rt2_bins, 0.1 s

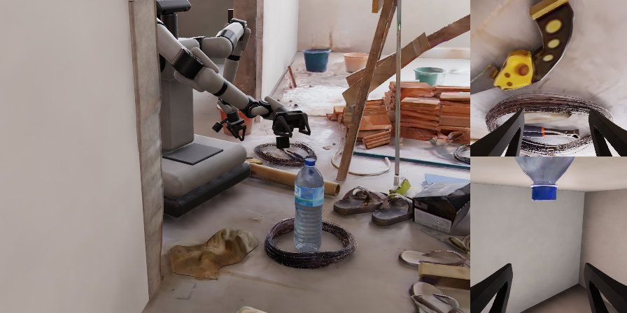R 554 -53 376, 81 -54 -23, 56 83 -1, 64. L -11 469 121, 20 20 -96, -83 55 -6, 59. Camera 1239 -1474 866, -52 79 -34, 84 55 0

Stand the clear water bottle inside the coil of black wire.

0 128 128 128 128 128 128 71 128 128 128 128 128 128 85
